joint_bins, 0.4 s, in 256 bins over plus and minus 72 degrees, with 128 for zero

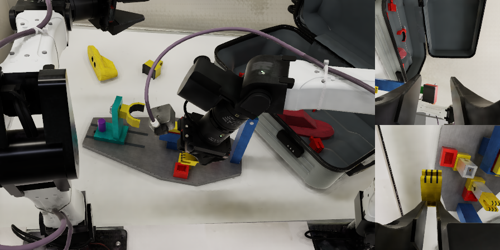R joints 70 103 89 -56 -1 -18, 134 55 141, 10 34 -93, 99 -4 10, 12. L joints 8 80 68 -7 58 -72, 367 192 336, 61 -78 -17, 8 -15 98, 38. Camera -252 190 710, 63 -15 -76, -8 -99 13

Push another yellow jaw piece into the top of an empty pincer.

117 131 135 152 133 111 0 123 128 141 89 116 120 113
